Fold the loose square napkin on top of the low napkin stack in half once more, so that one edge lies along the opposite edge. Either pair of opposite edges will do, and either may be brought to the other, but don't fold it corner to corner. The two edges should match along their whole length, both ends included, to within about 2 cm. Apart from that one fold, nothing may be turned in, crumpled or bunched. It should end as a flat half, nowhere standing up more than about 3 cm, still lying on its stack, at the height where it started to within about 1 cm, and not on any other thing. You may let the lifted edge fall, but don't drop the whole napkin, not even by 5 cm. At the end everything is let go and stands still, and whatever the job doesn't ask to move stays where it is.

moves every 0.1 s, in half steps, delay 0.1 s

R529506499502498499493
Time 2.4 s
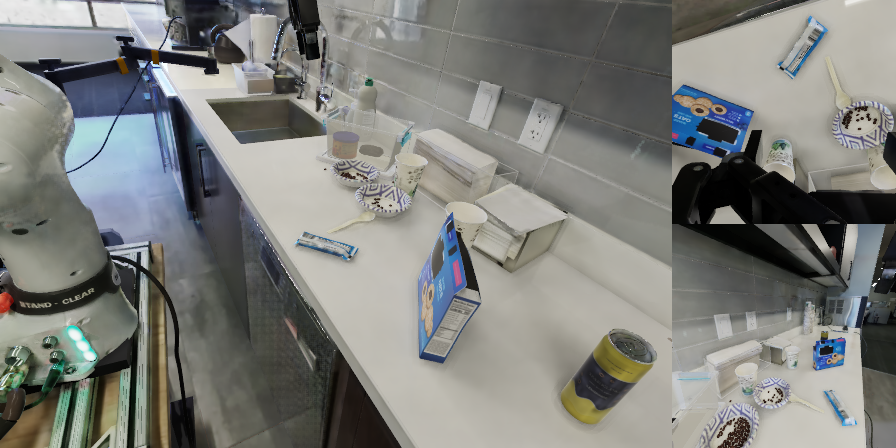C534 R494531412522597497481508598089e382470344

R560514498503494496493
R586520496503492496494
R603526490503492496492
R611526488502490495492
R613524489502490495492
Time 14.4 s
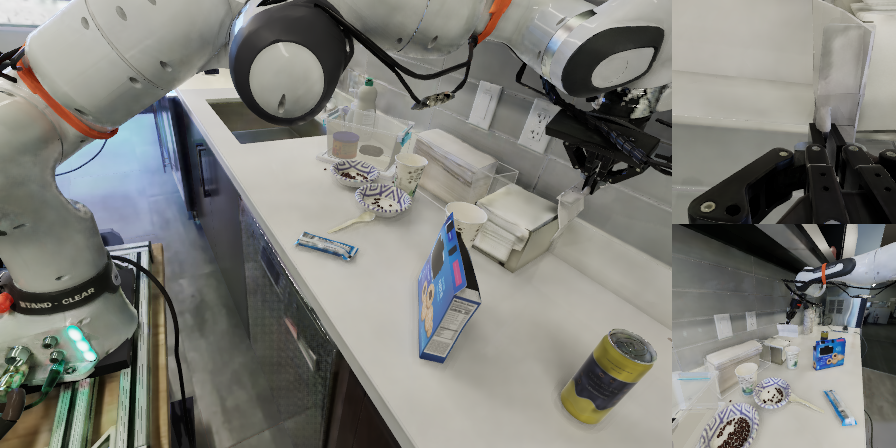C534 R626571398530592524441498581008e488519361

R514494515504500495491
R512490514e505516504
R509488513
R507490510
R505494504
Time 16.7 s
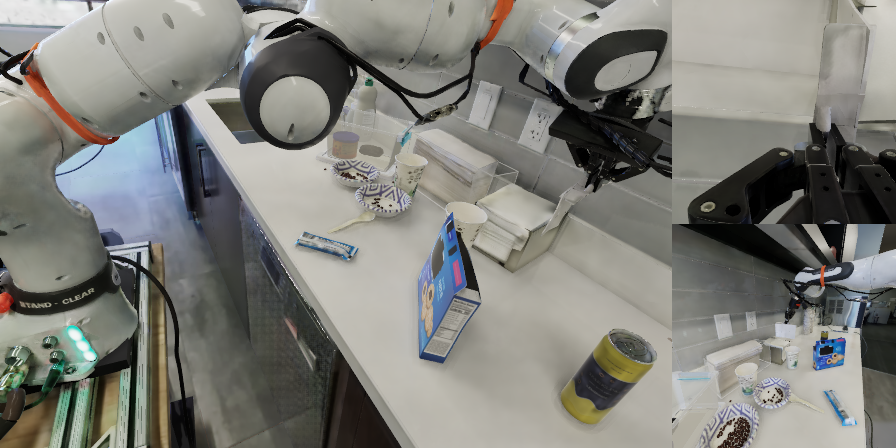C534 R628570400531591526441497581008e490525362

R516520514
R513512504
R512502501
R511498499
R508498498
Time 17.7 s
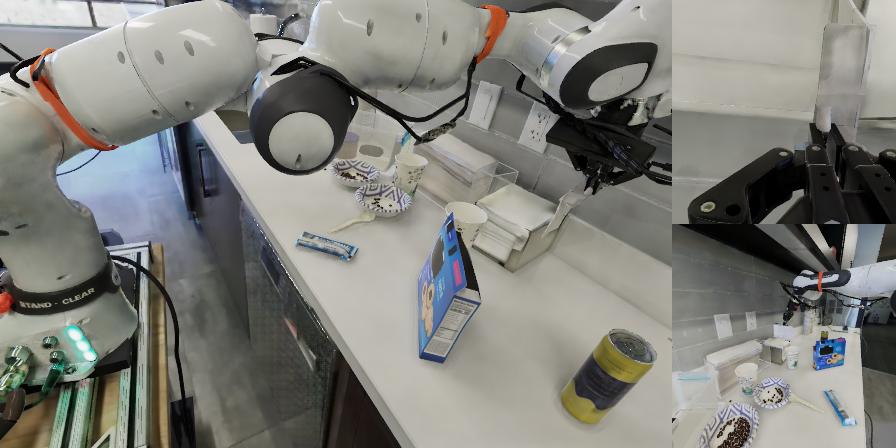C534 R630573403534590526441499581008e491533364

hold
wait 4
R493504499
R490508503
R487510502
R478508514
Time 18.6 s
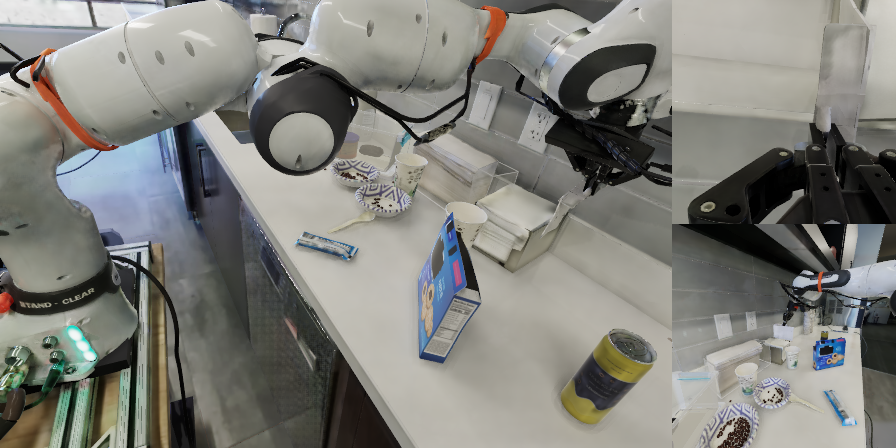C534 R630574403534590526441499581008e491532364

R464504523
R452498538
R442494550
R436494560
R433494562
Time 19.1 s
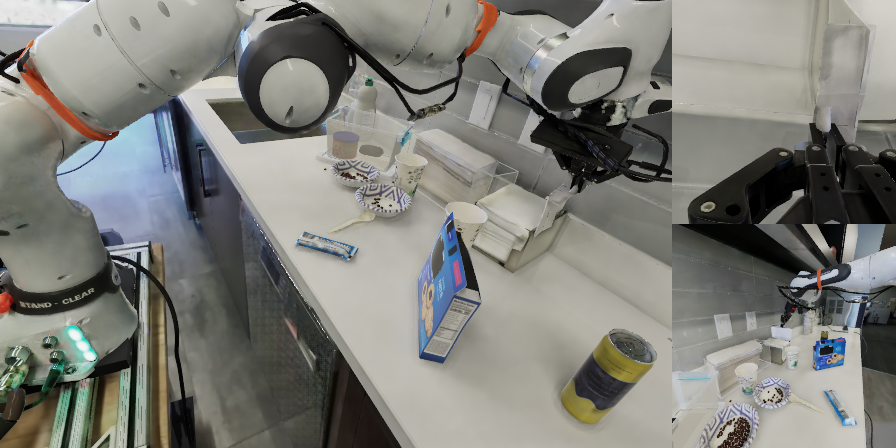C534 R627575410534590526441499581008e488520365

R433498557
R436502551
R444506540
R450508530
R458510519
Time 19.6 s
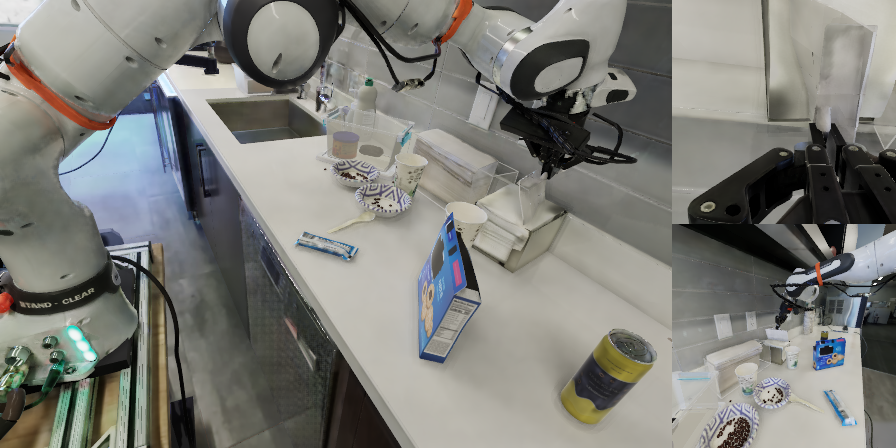C534 R619575422533591527440498580008e483511368

R466510513
R473512505
R479512499
R484514495
R488516490
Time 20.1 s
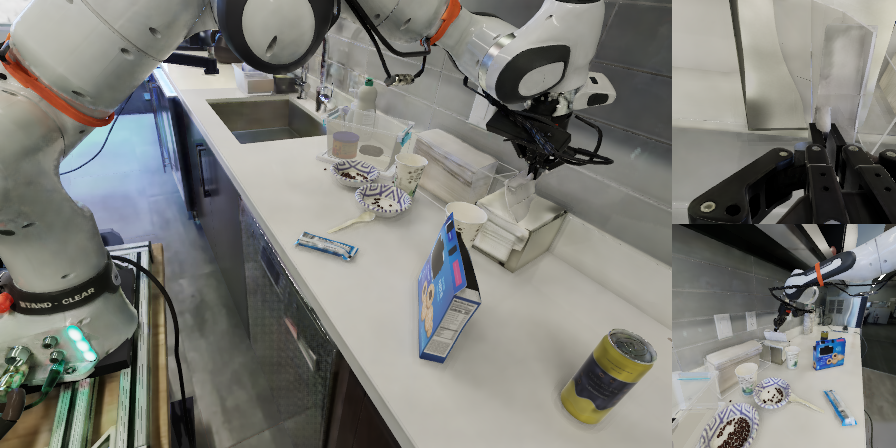C534 R615578426532591527440498580008e481508369

R492516488
R494516485
R498516483
R502516481
R502518483
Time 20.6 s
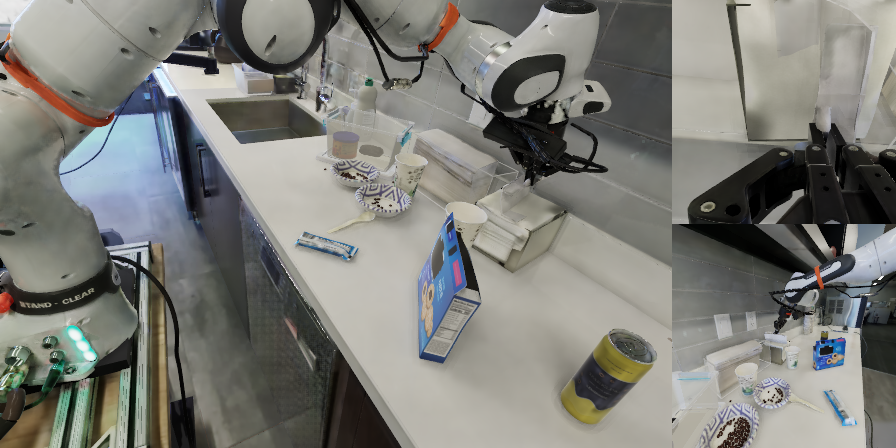C534 R614581425532591526441498581008e481508369

R503520485
R504522487
R505524488
R505524488
R504524491
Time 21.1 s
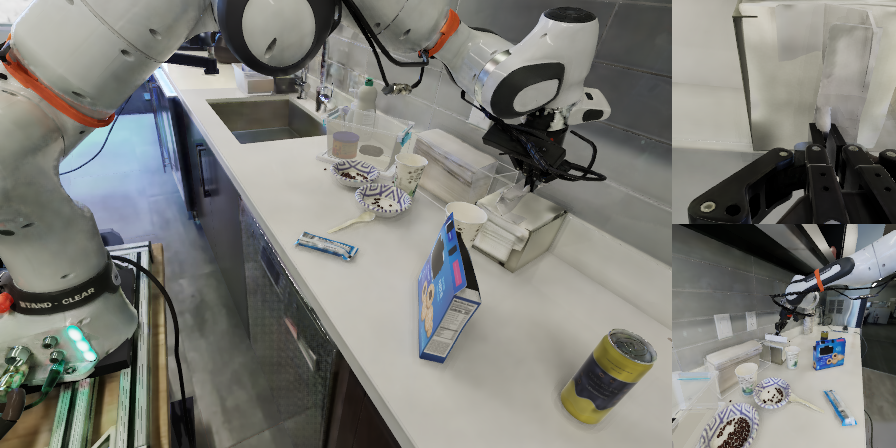C534 R615584423532591526442498581008e482508368

R505522488
R507522487
R511522481
R513524477
R517526476
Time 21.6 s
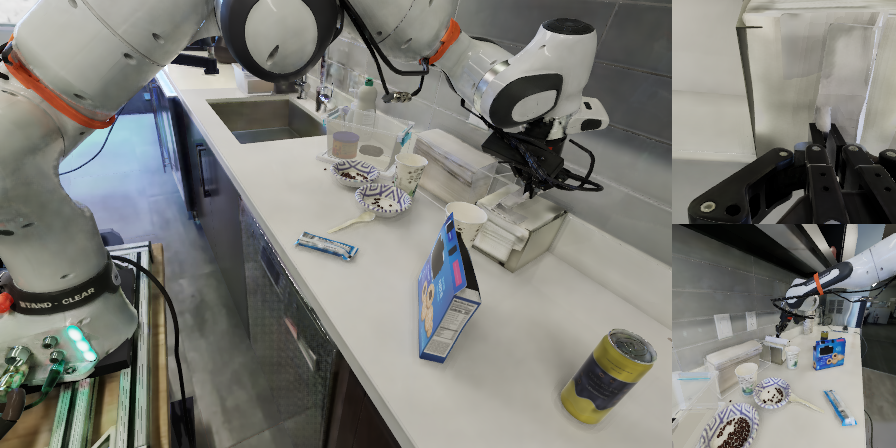C534 R615588422532591525442497582008e483510368

R519528475500498496492
R521528476500498496491
R523528479501496493491
R520522487501496493492
R517514494501496493491
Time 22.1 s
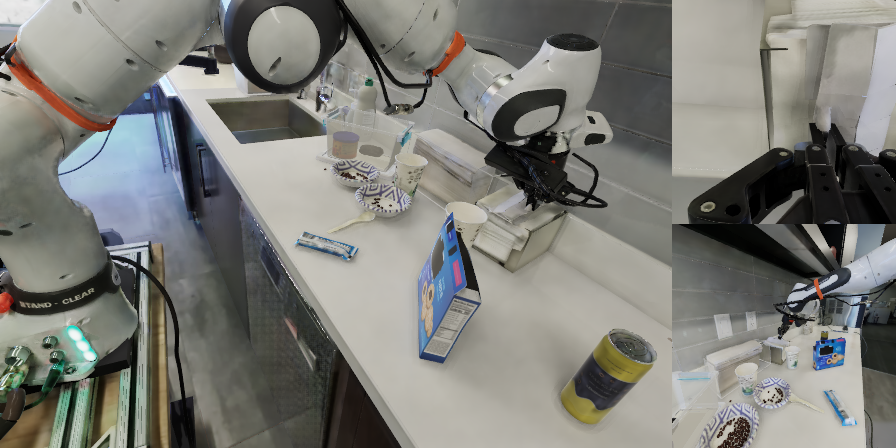C534 R617593418532592525443498582008e484512367

R514506497502496495520
R513498498502496495520
R513496498502496495519
R509496500502498495509
R504478498
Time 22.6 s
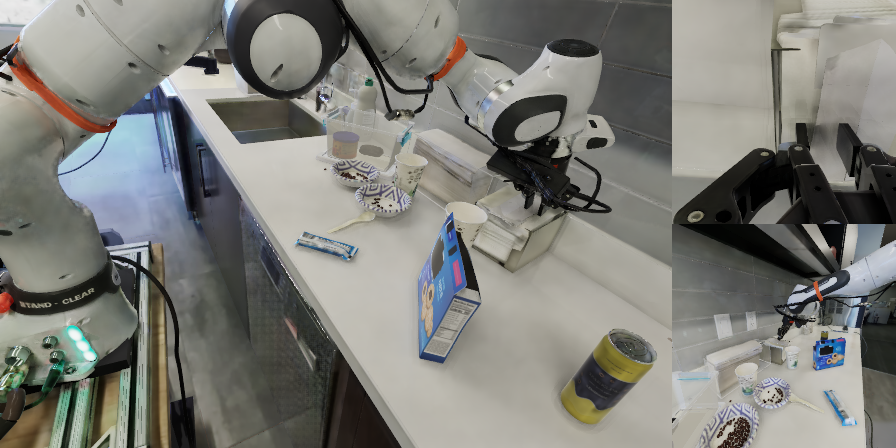C534 R618594417533591525442499581028e484513367

R496460497
R479428486
R460400475
R429388458
R397388445501498506500
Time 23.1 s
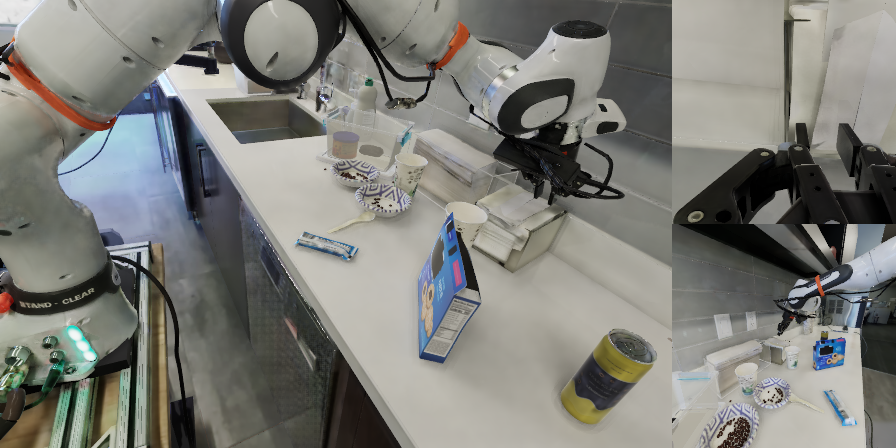C534 R620584416537590525442501582028e483509366

R400424455500498509500
R413460471501496511500
R431490488503496510500
R445508499503496510500
R458512501504498507500
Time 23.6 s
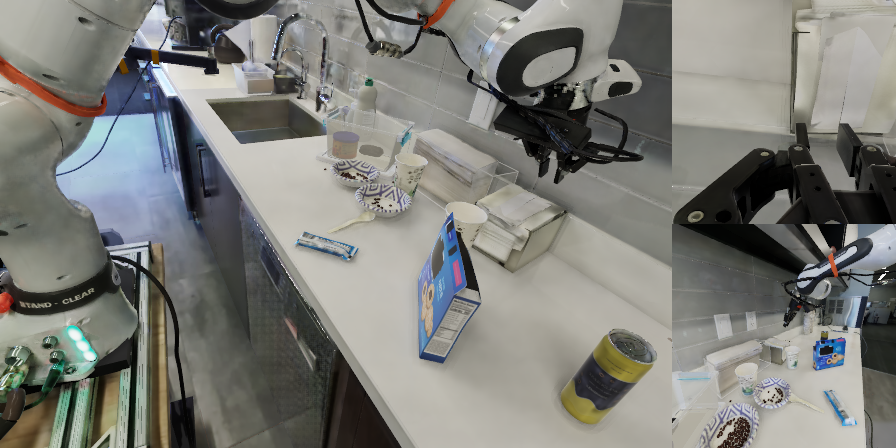C534 R612571409537590524442502581028e475495362

R465506502505498506500
R471500501
R479500498
R487502497
R493504499
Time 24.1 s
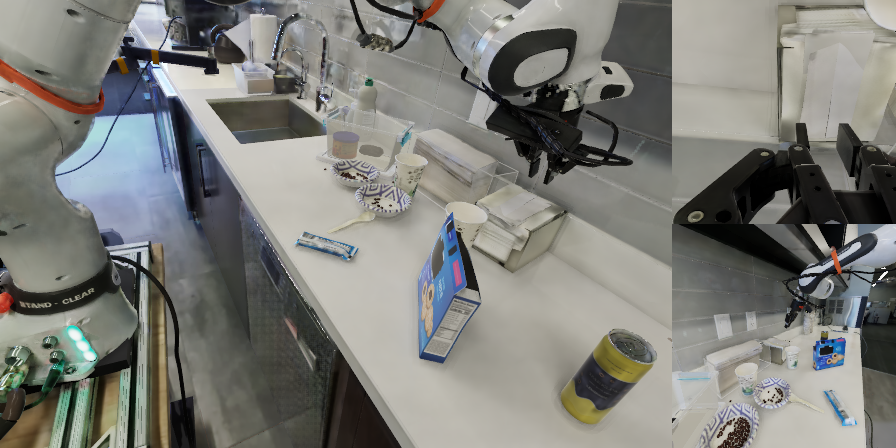C534 R608572409534590526441499581028e473493361

R501506502
R505504502
R508502503
R508500503
R507500501
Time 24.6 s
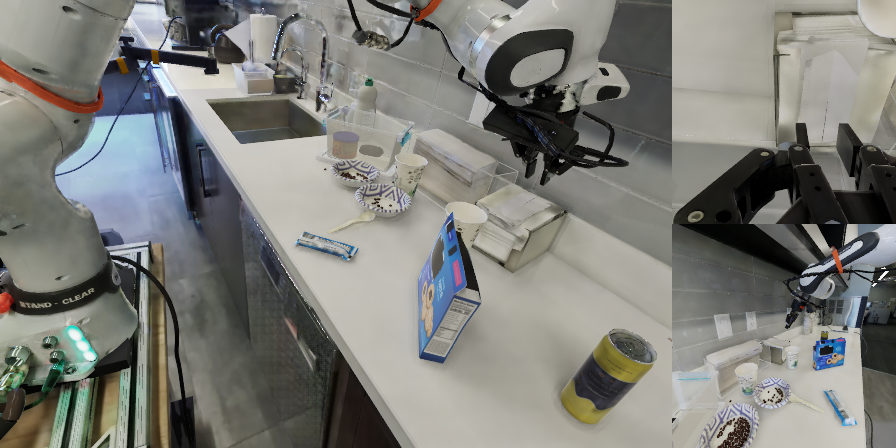C534 R606572409533591526441498581028e472492361

R507502501
R505502502
R505502502
R505502502
R505502502
R505502502
R505502502
R505500502
R505500502
R505498502
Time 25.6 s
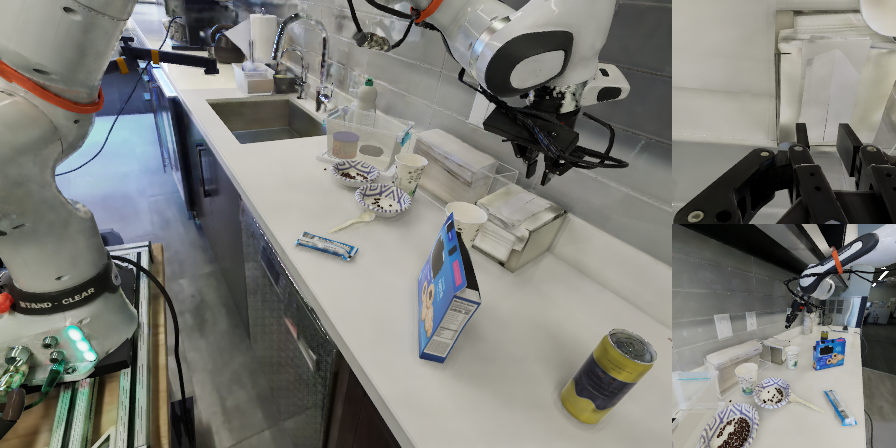C534 R607572409534590526441498581028e472492361

hold
hold
hold
hold
hold
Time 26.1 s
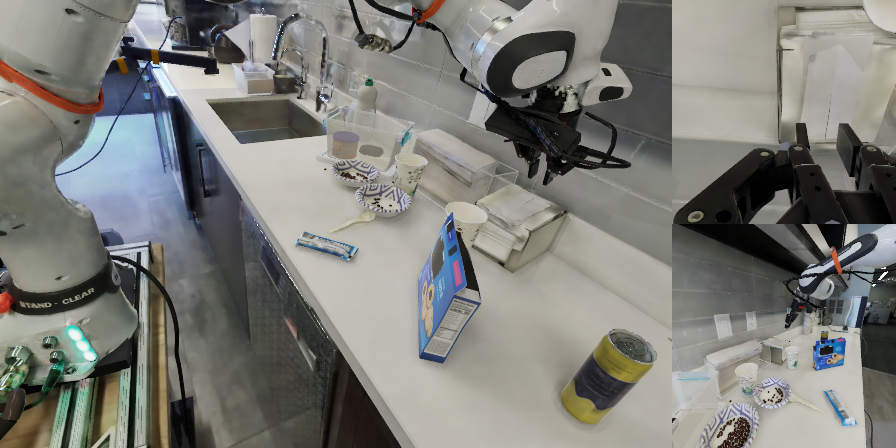C534 R608572409534590526441498581028e473493361

hold
hold
hold
hold
hold
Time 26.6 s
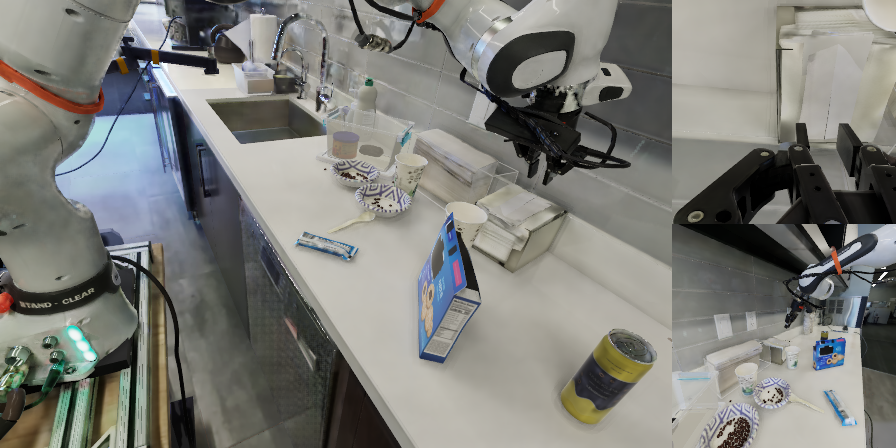C534 R608572410534590527441498581028e473493361

hold
hold
hold
hold
hold
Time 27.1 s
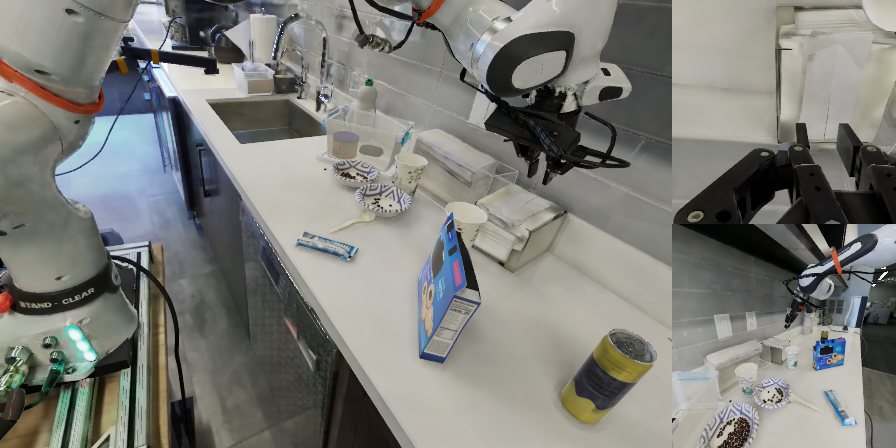C534 R608572410534590527441498581028e473493361

done
